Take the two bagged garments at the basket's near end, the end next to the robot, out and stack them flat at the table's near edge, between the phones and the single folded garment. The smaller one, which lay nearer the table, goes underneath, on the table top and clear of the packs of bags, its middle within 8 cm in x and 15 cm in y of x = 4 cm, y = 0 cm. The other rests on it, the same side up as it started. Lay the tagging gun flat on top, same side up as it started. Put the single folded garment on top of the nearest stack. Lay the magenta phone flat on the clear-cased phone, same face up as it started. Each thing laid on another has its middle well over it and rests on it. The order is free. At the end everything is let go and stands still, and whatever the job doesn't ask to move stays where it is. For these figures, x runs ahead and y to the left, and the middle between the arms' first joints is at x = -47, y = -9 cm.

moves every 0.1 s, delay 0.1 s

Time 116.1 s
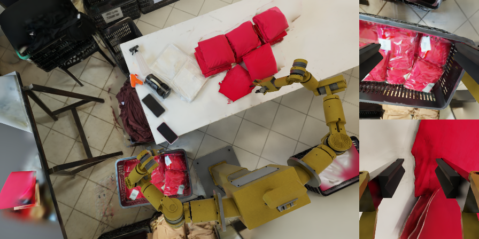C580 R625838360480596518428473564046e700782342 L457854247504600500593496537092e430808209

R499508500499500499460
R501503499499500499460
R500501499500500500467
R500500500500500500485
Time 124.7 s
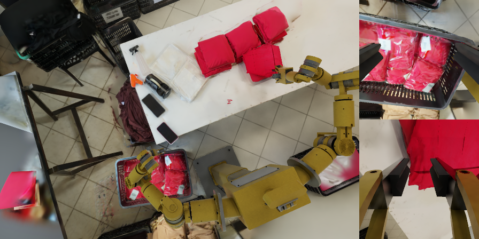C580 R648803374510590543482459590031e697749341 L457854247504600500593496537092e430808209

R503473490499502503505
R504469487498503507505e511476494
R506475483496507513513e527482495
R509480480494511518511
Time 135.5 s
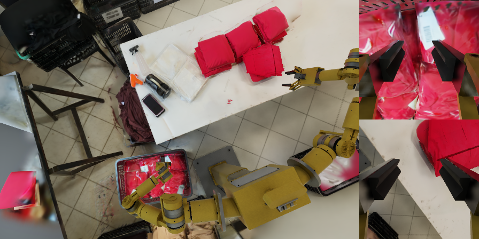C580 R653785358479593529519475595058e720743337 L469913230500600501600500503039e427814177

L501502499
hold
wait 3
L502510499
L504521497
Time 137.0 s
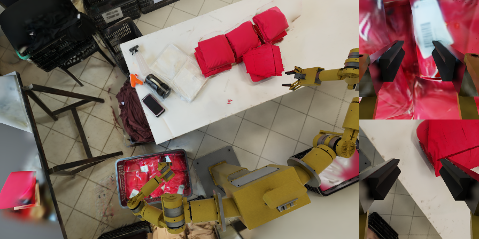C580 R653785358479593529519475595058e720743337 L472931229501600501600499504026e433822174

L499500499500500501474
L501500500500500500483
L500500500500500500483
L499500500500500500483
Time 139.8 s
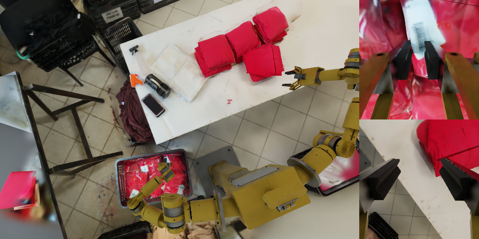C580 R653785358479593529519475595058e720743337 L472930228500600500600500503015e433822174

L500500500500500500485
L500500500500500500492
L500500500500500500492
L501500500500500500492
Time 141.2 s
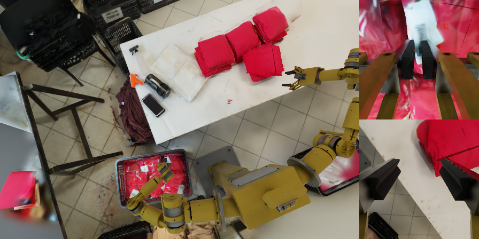C580 R653785358479593529519475595058e720743337 L474924227505600499600495504009e430818174

L508442503498500488492
L506436506499499488492
L507435506498499488492e486480500
L509434507498499488492e491487505
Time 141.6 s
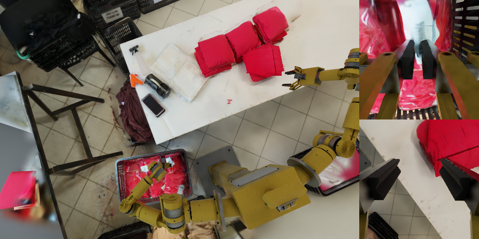C580 R653785358479593529519475595058e720743337 L479899226524597493597476505009e423810175

L513434510499499488492
L515436513500498491492
L516437515500497494492
L520437518501497496492
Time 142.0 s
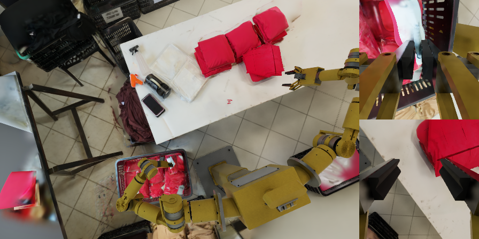C580 R653785358479593529519475595058e720743337 L485872228538592490592463510009e421805182

L523438521502497498492
L525439522502497499492
L527439524502497499492e512485562
L529440526503497500492e516478565
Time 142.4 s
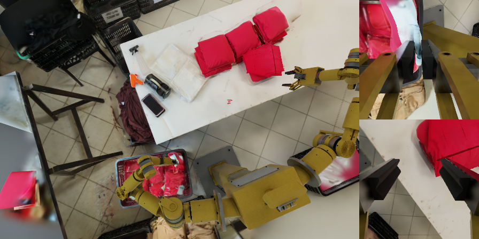C580 R653785358479593529519475595058e720743337 L495846234540591492591461517009e423798202

L532441527503497500492
L532443528504497501492
L533445529504497501492
L534446529504497501492
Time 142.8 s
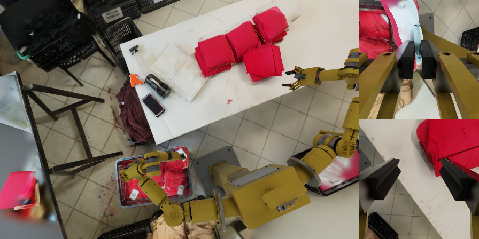C580 R653785358479593529519475595058e720743337 L509823245540591497589461523009e431783226

L534446528504496502492
L534447529504496502492
L535448529503497502492e540449532
L535455536503496501492e542457527
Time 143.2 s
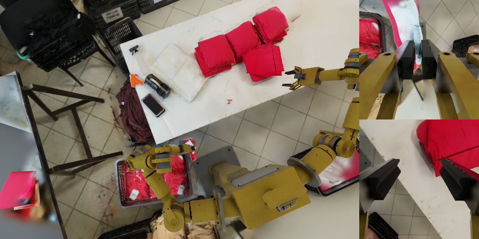C580 R653785358479593529519475595058e720743337 L523801258538592503588463528009e445764241

L536462543503496501492
L531477550502496501492
L528488557502496500492
L525497559502496500492
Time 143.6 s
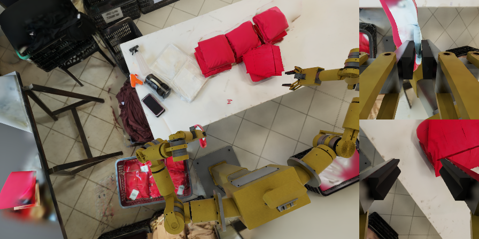C580 R653785358479593529519475595058e720743337 L535790280537592509587462533009e461751250

L523501559501496500492
L523502559501495499492
L524502560502495499492
L519504554501496500492
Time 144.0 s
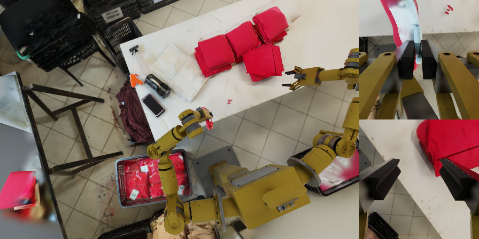C580 R653785358479593529519475595058e720743337 L544790307538591515584460537009e476746253

L515506548500496501492
L498517527499497504492
L483526507498498505492
L471533496497499506492
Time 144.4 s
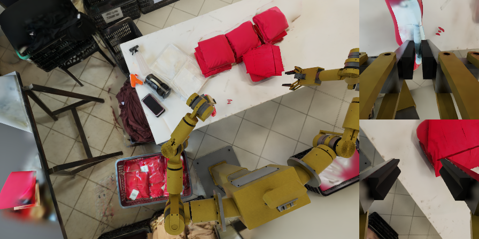C580 R653785358479593529519475595058e720743337 L544796320533593516584463540009e487744255

L463537487497500507492
L462537485497500508492
L462538486496500508492
L465537486495500508492
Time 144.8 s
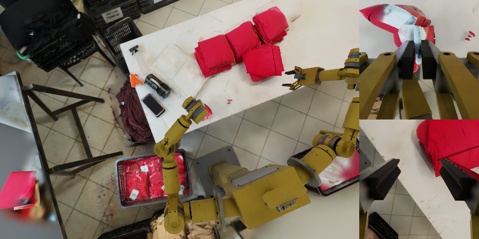C580 R653785358479593529519475595058e720743337 L529811315522597512588475541009e479753255

L466537486495500509492
L472534488496500509492
L477531490496499508492
L480529491496500507492
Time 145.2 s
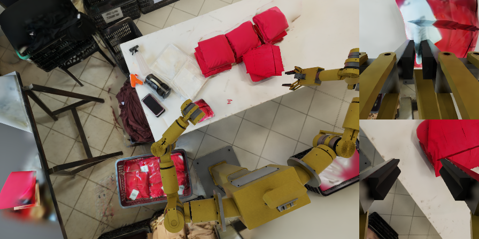C580 R653785358479593529519475595058e720743337 L518824310510599506590488543009e475760255

L482528491496500506492
L486522492497500505492
L490518495498500504492
L495510498
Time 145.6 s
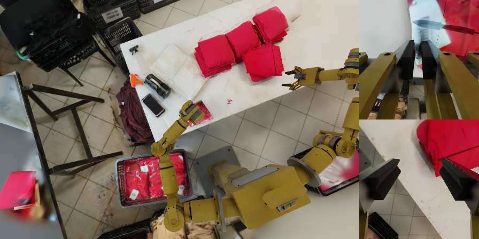C580 R653785358479593529519475595058e720743337 L511835307501600501590499543009e474765255

L498503499
hold
hold
hold
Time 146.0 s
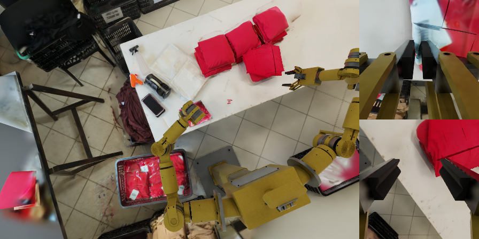C580 R653785358479593529519475595058e720743337 L510836307501600501590499544009e474766255

hold
L501501494500499500492
L502503489500498500492
L502503493
L501501498
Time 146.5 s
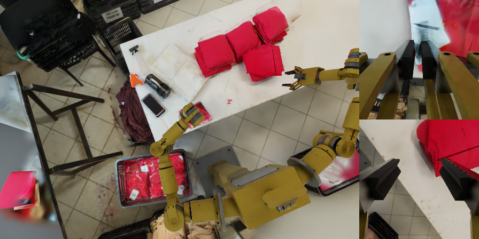C580 R653785358479593529519475595058e720743337 L510837304500600501589499545009e472767255

hold
hold
hold
L500500499500500500524
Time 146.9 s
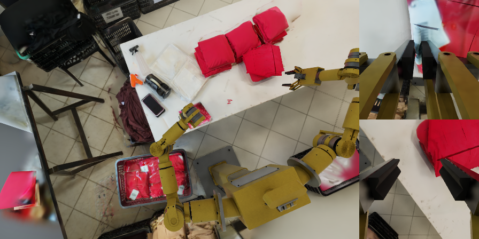C580 R653785358479593529519475595058e720743337 L510837304500600501589499545009e472767255

L500500499500500500524
L500500500500500500519
hold
hold
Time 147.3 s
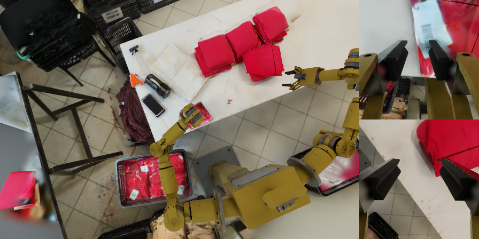C580 R653785358479593529519475595058e720743337 L510837304500600501589499545031e472767255

hold
hold
L499489498
L498477496
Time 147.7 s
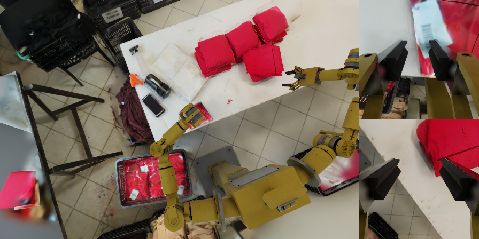C580 R653785358479593529519475595058e720743337 L510836303500600500589500545031e471766255

L497470489500498499507
L497467481500497498507
L497483465499492495505
L497500451498488493500
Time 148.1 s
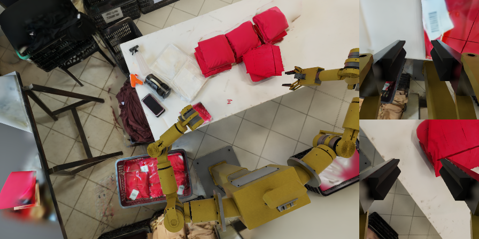C580 R653785358479593529519475595058e720743337 L510824293504600499585497552036e465765252

L493511443497487493500
L492515441497485493500
L489524444495484496500
L485532447493484499500e473536477
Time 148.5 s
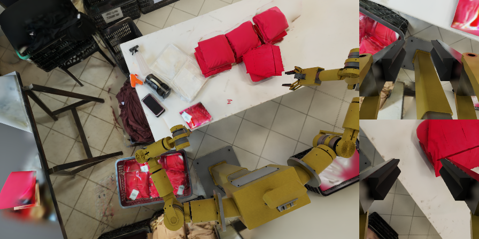C580 R653785358479593529519475595058e720743337 L508829272513599496573493568036e451774246

L481540454492484503500e481536479
L479546459490484506500
L479549460489485508500
L479550462489485508500
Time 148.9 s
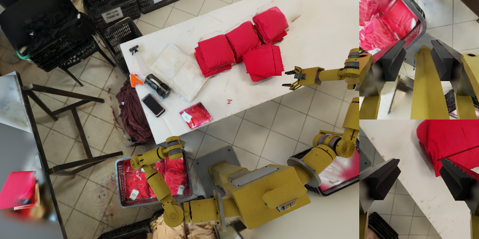C580 R653785358479593529519475595058e720743337 L499849251509599485550508586036e442789235

L480551462490485507500
L481551462491486507500
L484553462493488507500e495537469
L487554463495489506500e497539466
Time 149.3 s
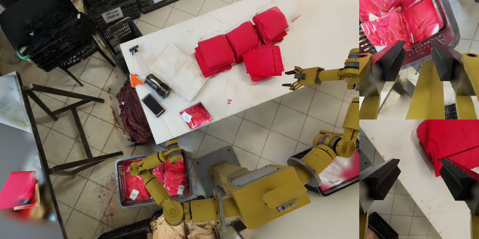C580 R653785358479593529519475595058e720743337 L492871237502597476529522593036e438802224

L493555462497492504500
L495556462499493504500
L495554463499493505500
L495552464499494504500e505531459
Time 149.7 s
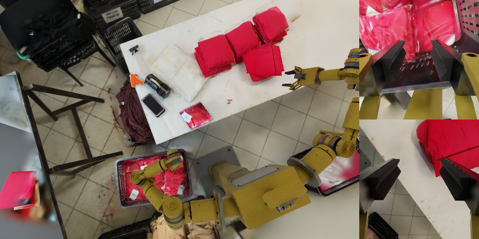C580 R653785358479593529519475595058e720743337 L489894224499597476515524596036e437815209

L497538471499496503500e507527464
L501527475498497502500
L501513489
L500503495
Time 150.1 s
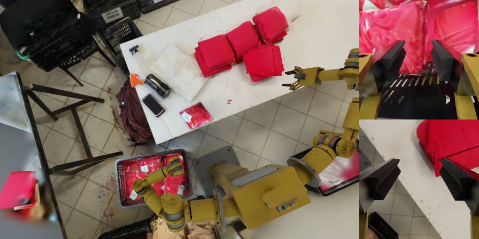C580 R653785358479593529519475595058e720743337 L488906216497597475510525596036e439822199

hold
hold
L502510498502500499500
L505519497503500499500
L504522493502500500500e509514480
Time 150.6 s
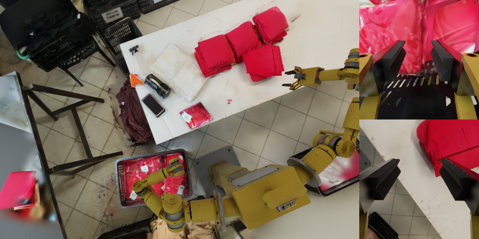C580 R653785358479593529519475595058e720743337 L490910216498598478510522597036e439824196

L505523494502500500500e511517478
L506520491
L502515493
L500513495
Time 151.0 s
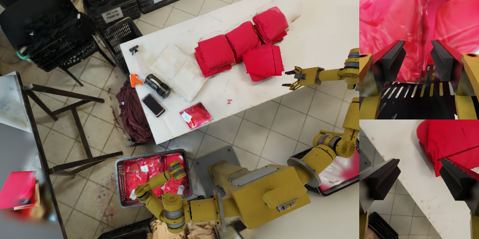C580 R653785358479593529519475595058e720743337 L490918214497598480510520597036e442828189

L500512496e507508487
L500507497500500500463e507508489
L504502497500500499463
L501500499500500500476
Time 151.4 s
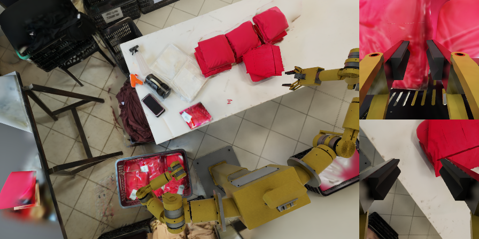C580 R653785358479593529519475595058e720743337 L490921214497598480511520597008e443830187

L500500499500500500492
L501501500500500500492
L500500500500500500492
hold
